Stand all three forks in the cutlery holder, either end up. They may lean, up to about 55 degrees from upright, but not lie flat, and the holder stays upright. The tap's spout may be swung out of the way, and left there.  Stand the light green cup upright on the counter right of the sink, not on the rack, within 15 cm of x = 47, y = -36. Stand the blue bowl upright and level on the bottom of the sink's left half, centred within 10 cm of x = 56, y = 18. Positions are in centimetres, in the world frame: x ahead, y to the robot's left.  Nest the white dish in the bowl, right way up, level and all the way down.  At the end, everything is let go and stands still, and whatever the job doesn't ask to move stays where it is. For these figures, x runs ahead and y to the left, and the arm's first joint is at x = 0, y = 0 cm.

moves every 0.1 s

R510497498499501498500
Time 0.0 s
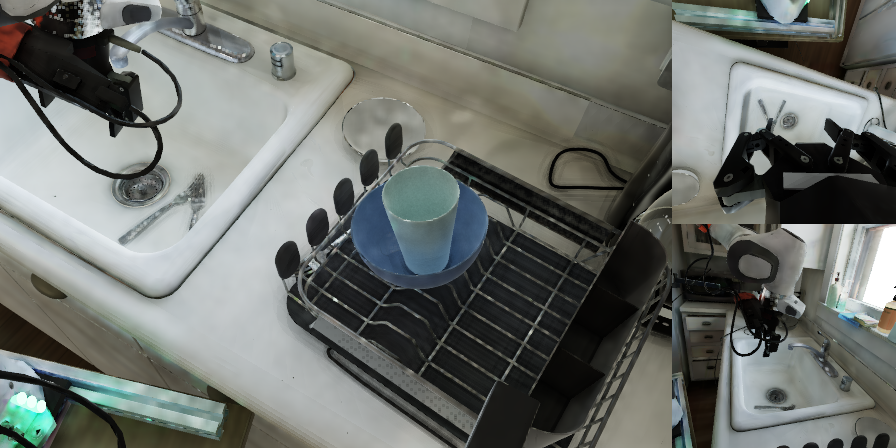C556 R420638384473596502408474529088e385535282

R519494496499503497500
R543488490497506493488
R564481486496508489488
R581475483494510486482
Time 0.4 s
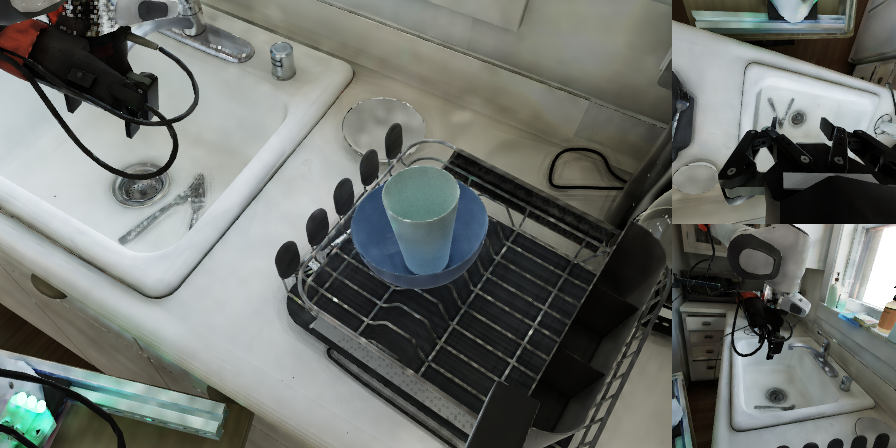C556 R430636381480598502408480533075e383535283

R588472480492512485491
R591471480491513485483
R593472480491513485490
R594474480490513486483
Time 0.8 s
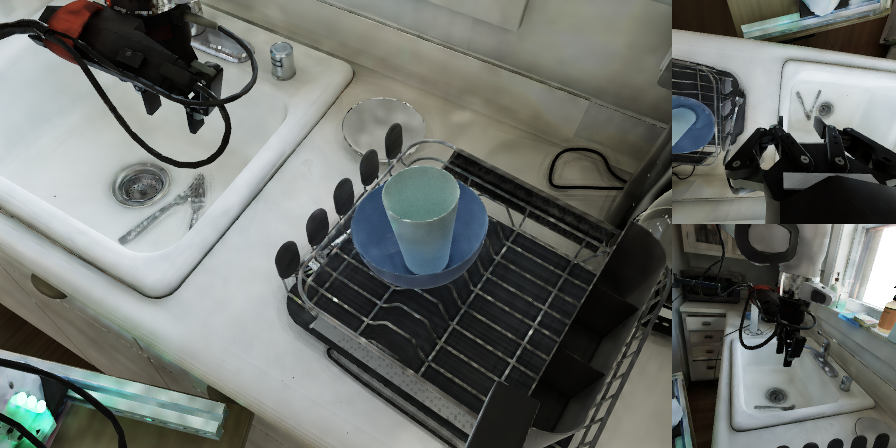C556 R456628375496600498411497545055e383533288

R594477480490513486491
R595482480490513485485
R595486481490514485493
R596496483491513484495
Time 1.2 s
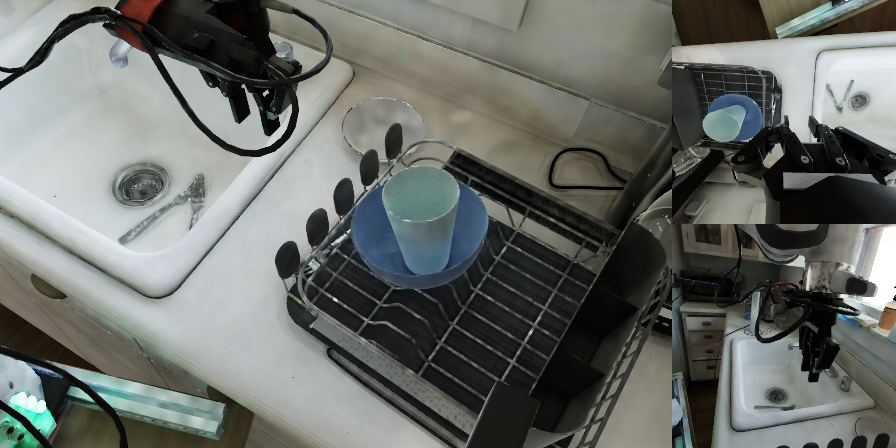C556 R481623368509599490417513555039e388531297

R597504484492513484500
R589512486492512485500
R582516487493511487500
R565514491494509489500
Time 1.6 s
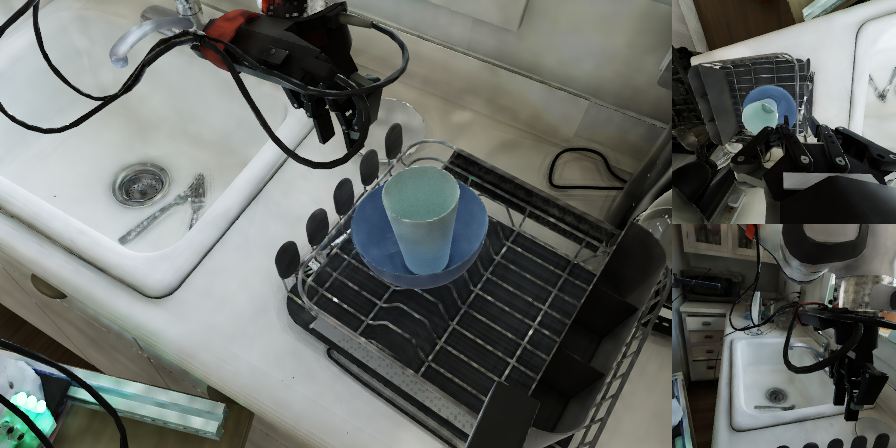C556 R504627363520596482427527562040e396530308

R552510494495507491500
R535503497497504493500
R523498499498503495500
R515495500499502496500
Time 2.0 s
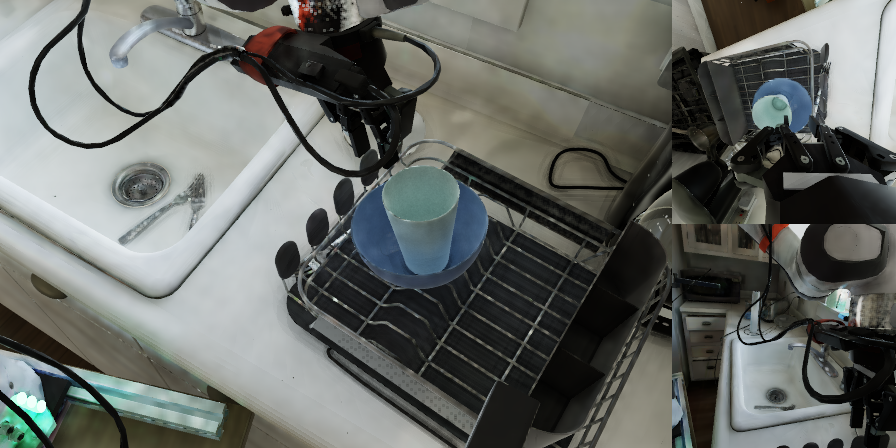C556 R512630362524595479430532564040e401531314

R512494500500501497500
R510494499
R510495499
R508496499
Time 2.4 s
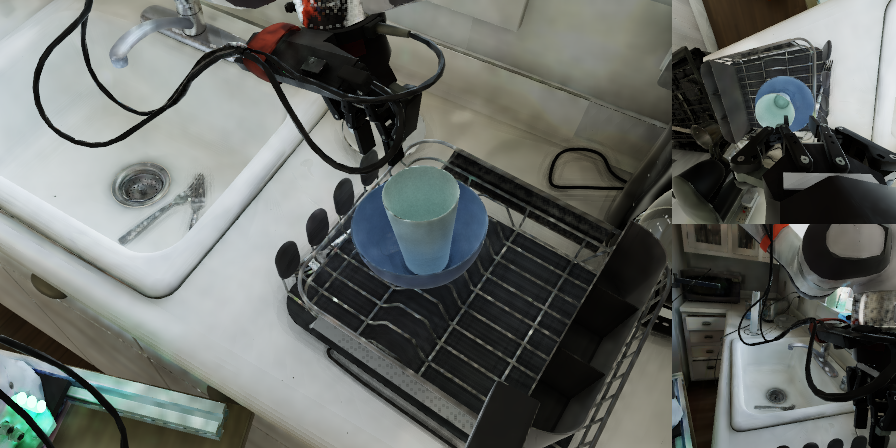C556 R514629362525594479431533564040e401531315

R506498499
R503500500
hold
hold
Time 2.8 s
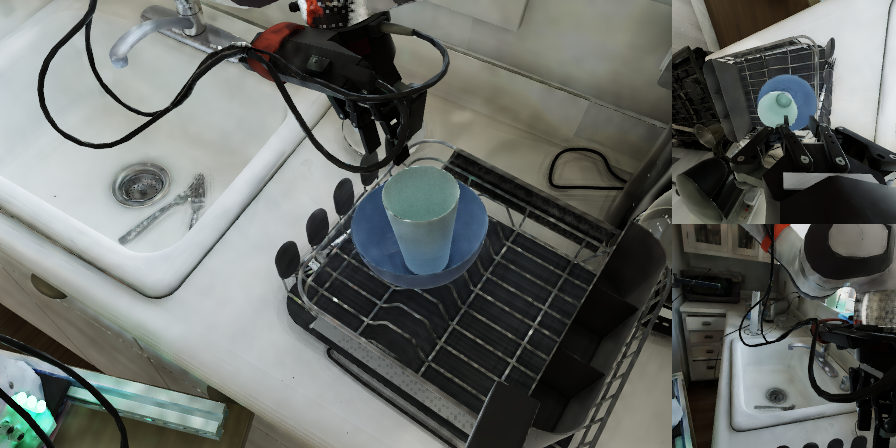C556 R515629362526594478432534565040e401531315

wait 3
R501507499
R503515497
R505525495
R505533493
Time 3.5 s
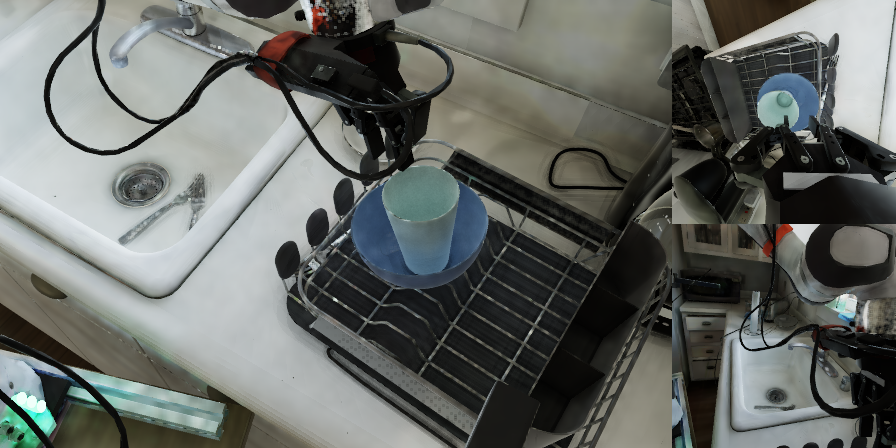C556 R517632361526594478432534565040e403532317

R503534493500500501492
R502531493500500501492
R501526494500500500487
R500521495500500500493
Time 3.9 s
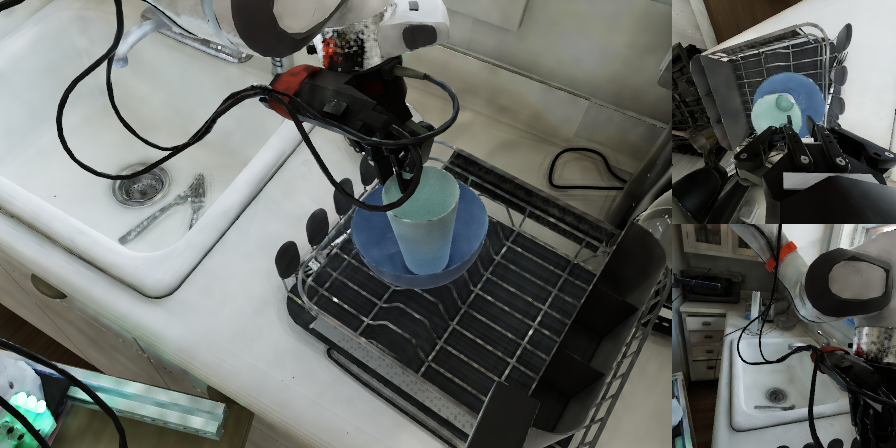C556 R519640360526594477432535564027e406533320

R498514497501500500495
R497509498
R496505498501500500476
R495504498501500501476
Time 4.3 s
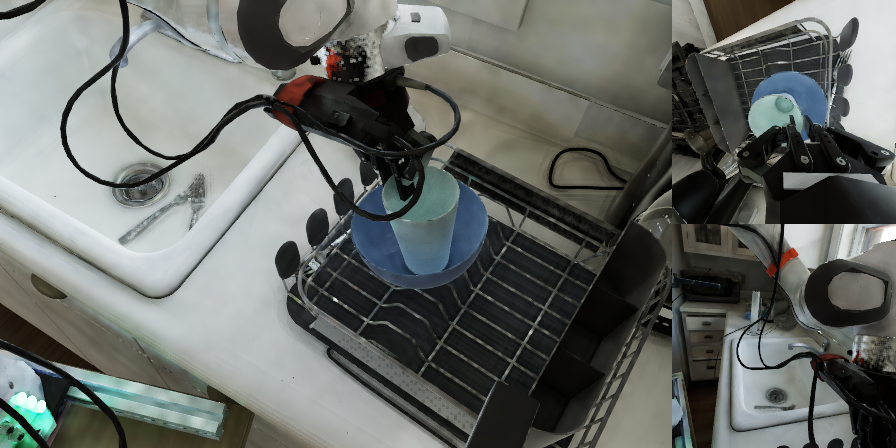C556 R520643359526594477432535564016e407533321

R495503498501500501479
R495503498501500501489
R495503498
R495503498
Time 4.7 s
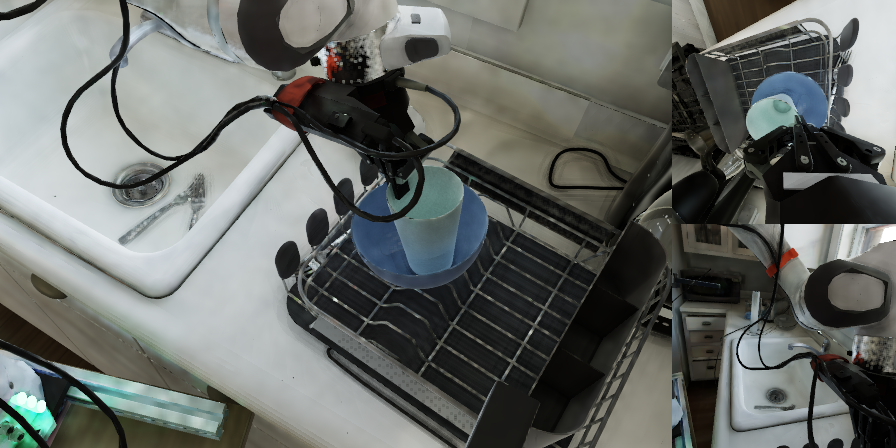C556 R520643359526594477432535565003e407533321

R495503499
R495503499
R495494499
R495485499
R495470499
R495456500
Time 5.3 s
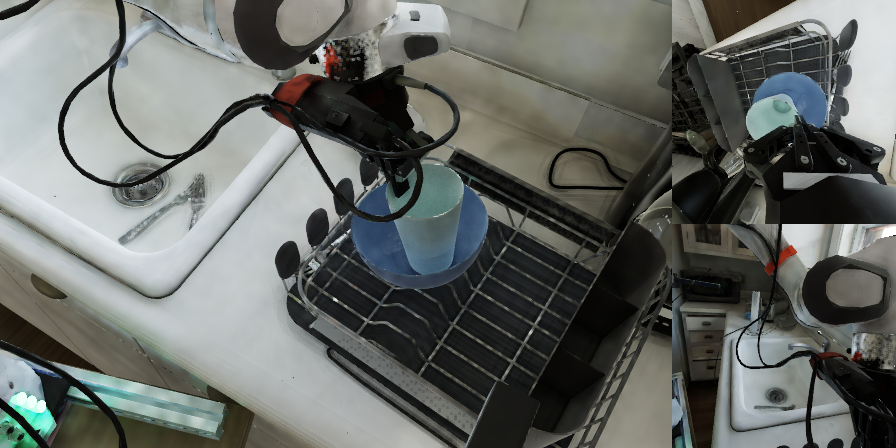C556 R520641359527594478432534565003e406533320

R495445500
R496439501
R496446503
R495456505
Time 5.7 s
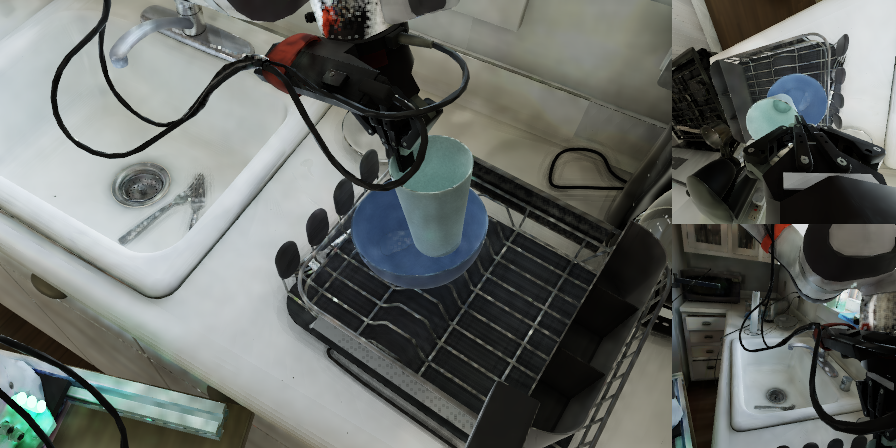C556 R520626358528594479433534566003e402531315

R495471506499498502497
R496483506499498502497
R496490506498498503497
R496492505498499503497
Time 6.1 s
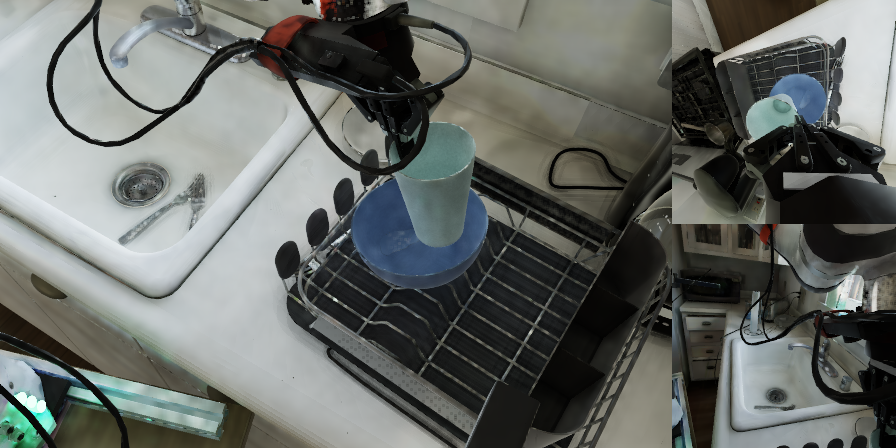C556 R519623358528594479433535566003e401531313

R497492505498499503497
R497491505498499502497
R498492505
R500495504
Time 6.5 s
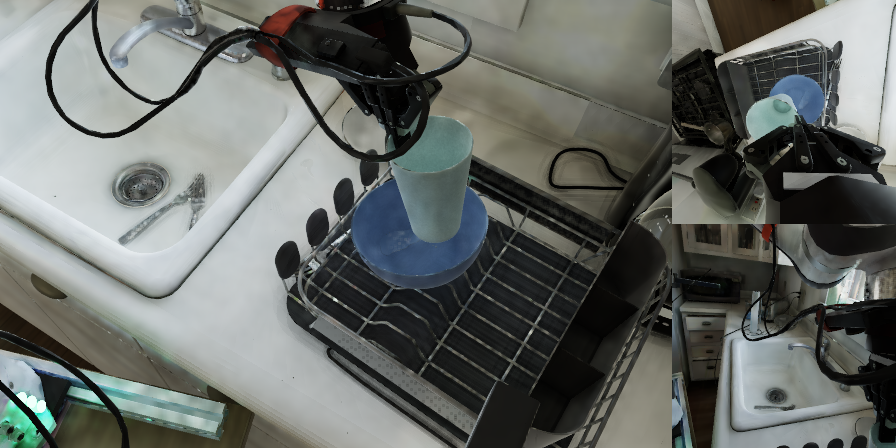C556 R518621359527594478432535565003e401531313

R500498502
hold
R501502500
R502502500
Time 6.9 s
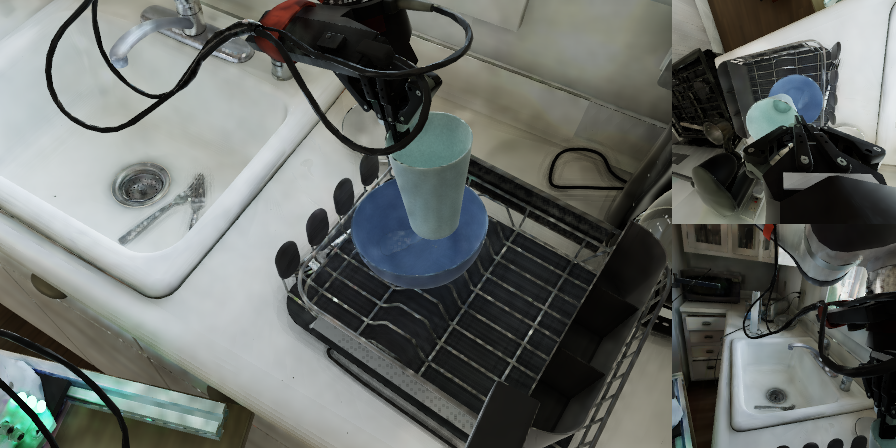C556 R518620359526594478432534565003e401531314

R502502500
hold
hold
hold
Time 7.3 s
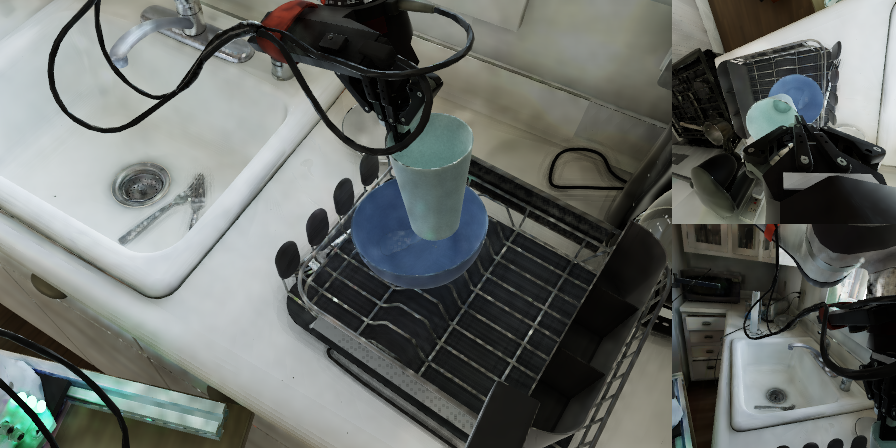C556 R519621359526594477432534564003e401531314

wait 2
R493499505501500501497
R486498510502500502497
R468497523503500503497
R452495534504500505497
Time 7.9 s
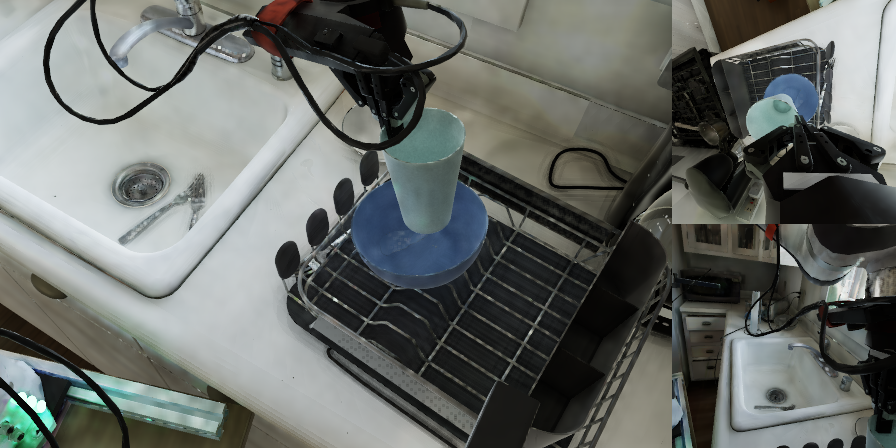C556 R515621363524595479431532565003e400531314

R437492544505500506497
R428491548506501506497
R424492548507501506497
R422494545507502506497
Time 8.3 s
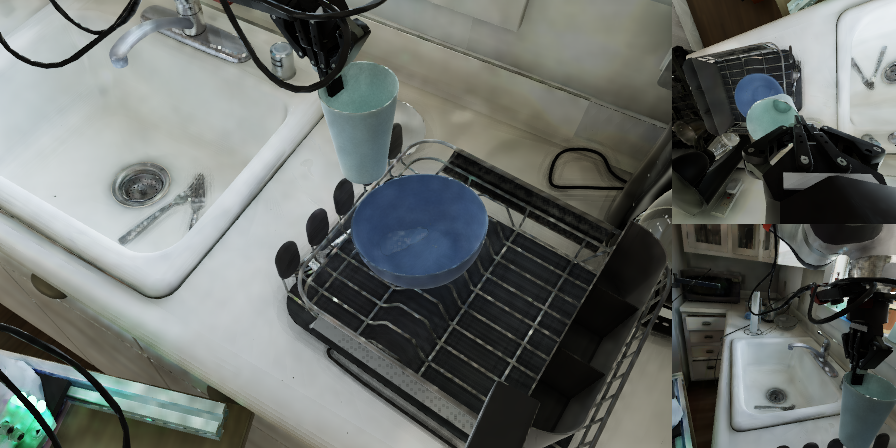C556 R497618380517597485428523565003e397531313

R429502538506502506497
R436509532505502506497
R449523523504503504497
R459533516503503503497
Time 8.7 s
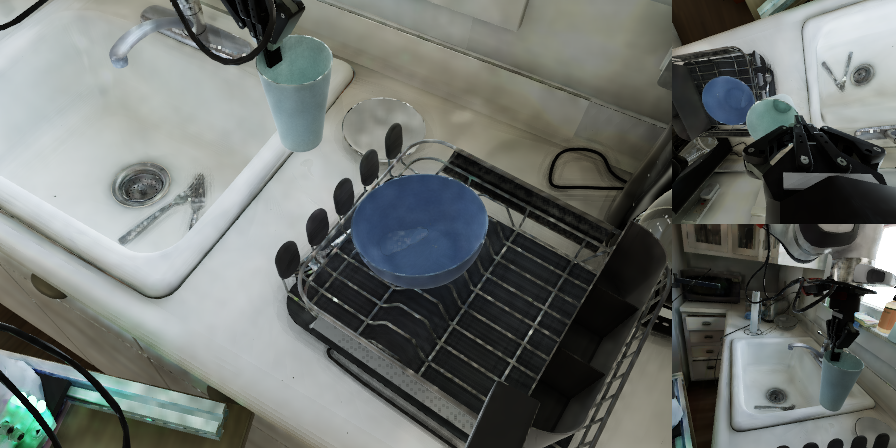C556 R480621392511599489426515566003e394530311

R472547509502503502497
R481556505502502500497
R489565502502502499497
R493570501502502499497
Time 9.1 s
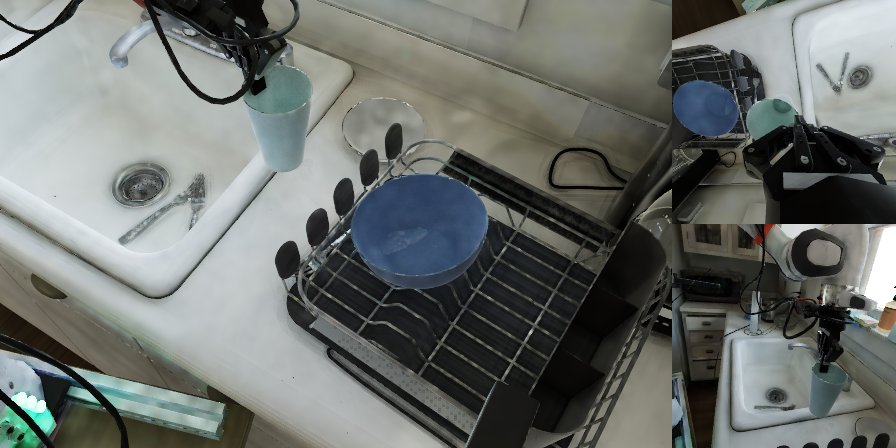C556 R475636394509599490426513566003e395531314

R495569500501502499497
R497565498501503499497
R499553498501503499497
R499542498502503499497
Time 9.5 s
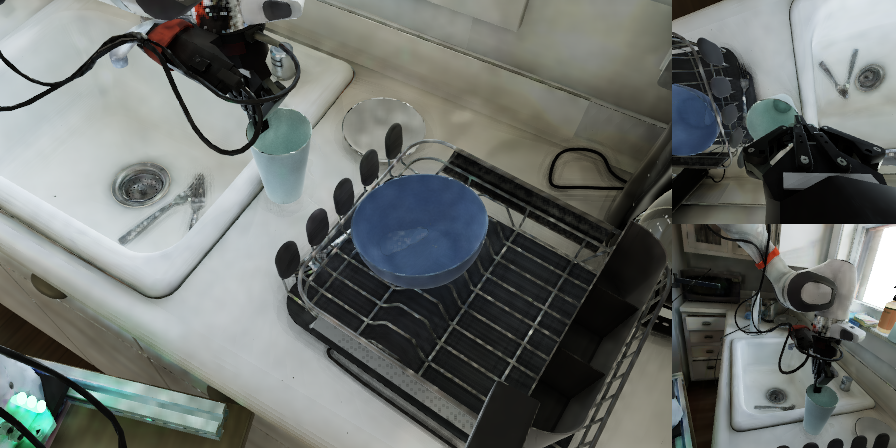C556 R474654394509599489426514566003e399532321

R499530498502502499497
R498523498502502499497
R498515498502502499497
R498509497502502499497
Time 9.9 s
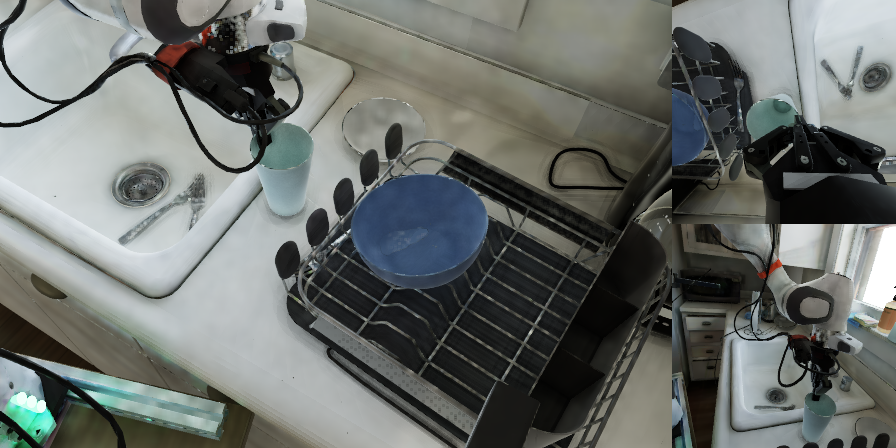C556 R474660394509599489426514566003e401533325

R498506497502502498528
R497504497502502498528
R497504497502502499525
R497504496502502499516
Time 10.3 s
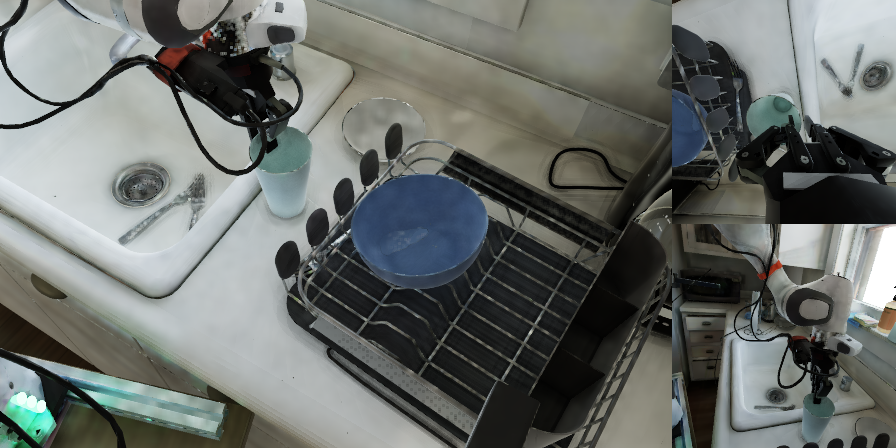C556 R475661395509599490427513567028e402533326

R497503496501502499507
R497501497
R498499498
R499498499
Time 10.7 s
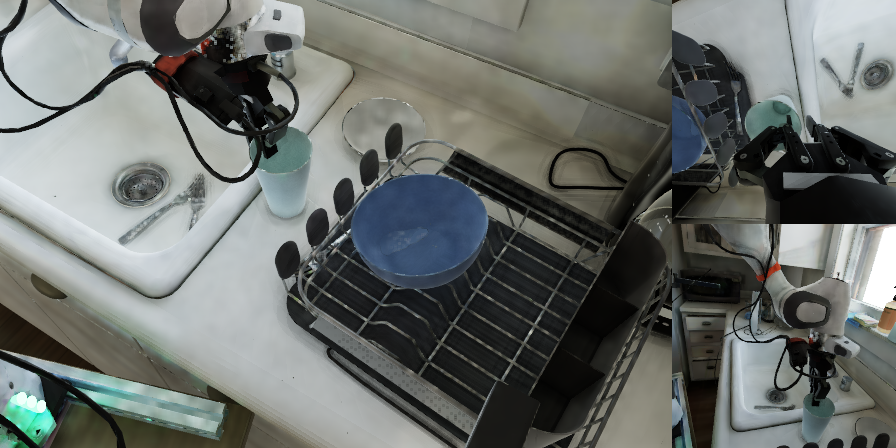C556 R474662394509599491428513568031e402533325

R499497499
R500497499
hold
hold
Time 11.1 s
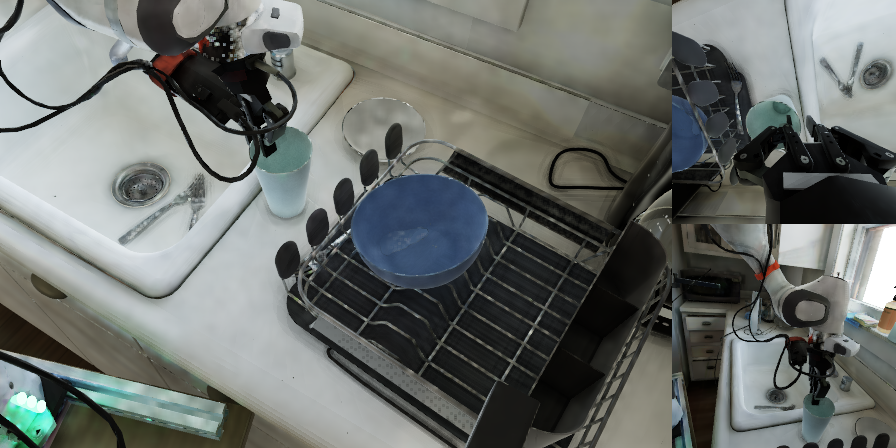C556 R474661394510599491428513568031e401532324

hold
hold
hold
R499490501
R498479502
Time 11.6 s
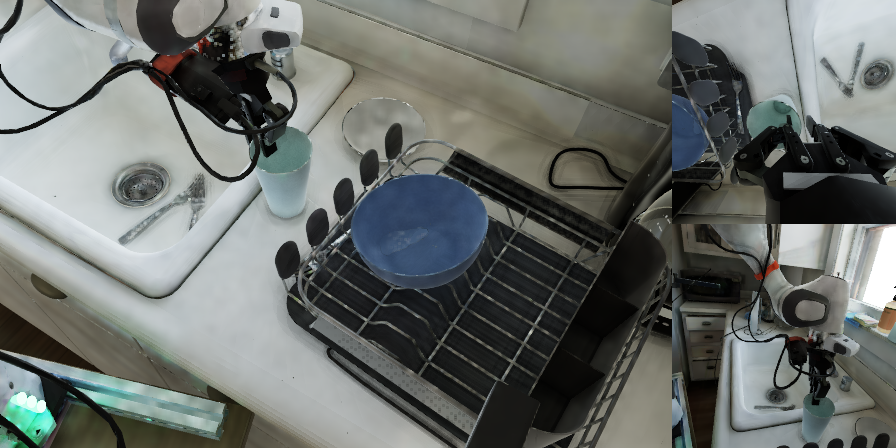C556 R474661394510599491428513568031e401532323

R498464500500502500500
R498453498501503500500
R509445484503512499500
R520442471505520497500
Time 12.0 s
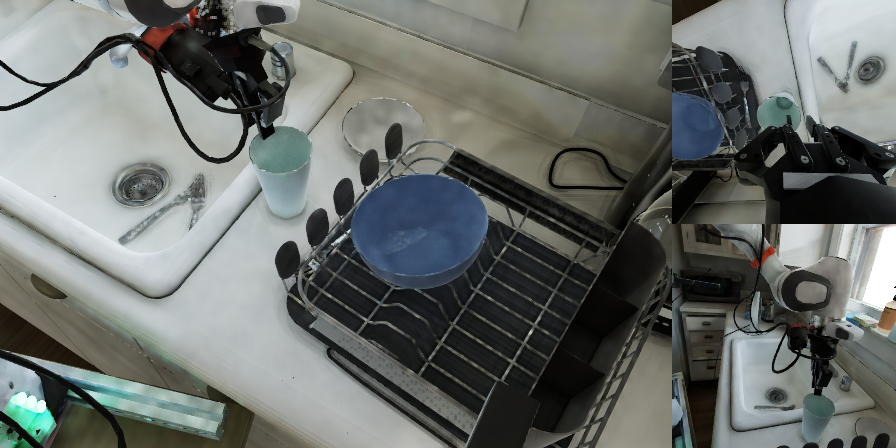C556 R475649392511599493433513573031e397531316

R533448453507529496500
R541455441509534496500
R544471433510536496500
R544485429510537496500
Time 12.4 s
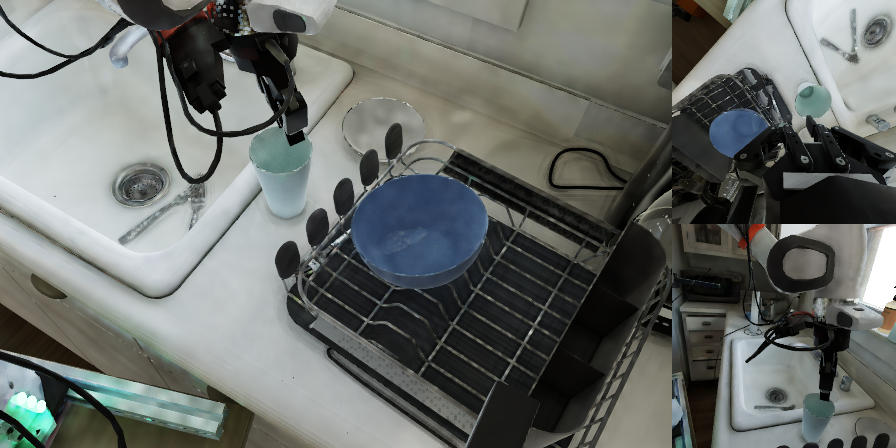C556 R488636376515599498462507592031e392530305

R544499427511537495505
R547508429511538494505
R547513431511537494505
R547514433511536494500
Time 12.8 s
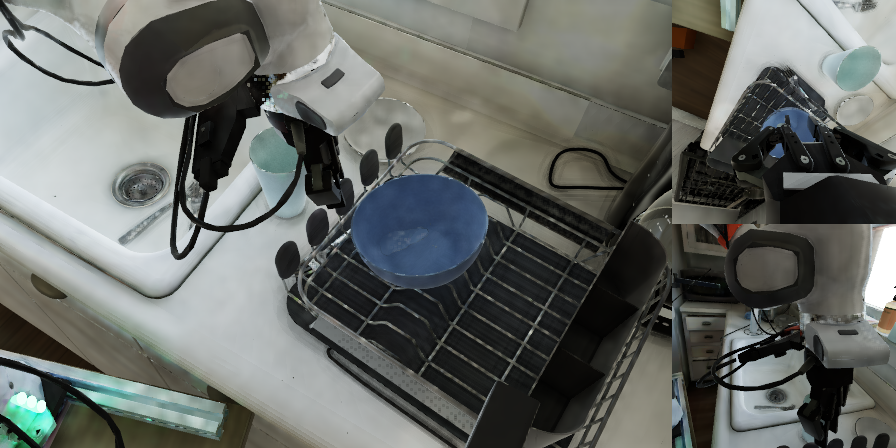C556 R502637353520598503500497600037e390531300

R543512442509531495500
R540512450508527496500
R532510465506520497500
R525509476505516498500
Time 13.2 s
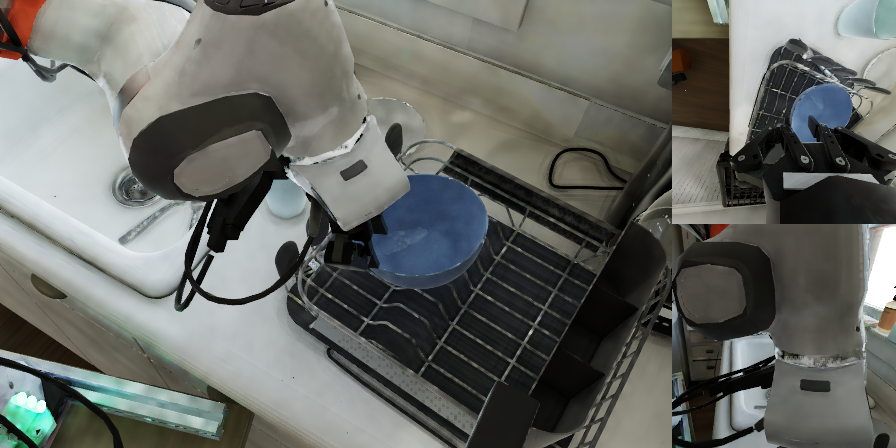C556 R512640337526597504526489596038e392531300

R518507489503510499500
R513505496502506500500
R510503500501503500500
R509502501
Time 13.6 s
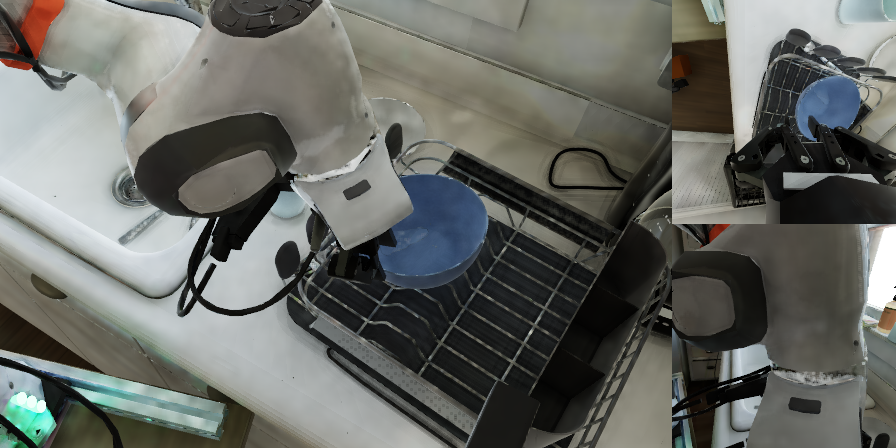C556 R513641335527596504531488594038e393531301

R509501501
R509501501
R508501500
R507501500
